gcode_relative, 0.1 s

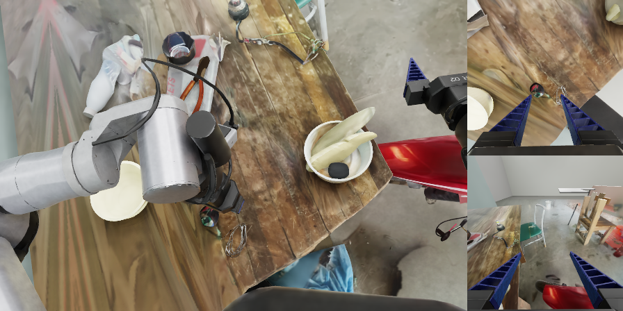R 542 -230 191, 96 12 -27, 13 -99 1, 103. L 315 163 75, 7 -2 -100, -34 -94 -1, 62. Camera 144 -2 714, 38 20 -90, 8 -98 -18

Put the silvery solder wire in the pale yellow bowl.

T2 G91 G1 X-4.2 Y-1.9 Z0.0 A-0.1 B0.3 C-0.4 S62.9
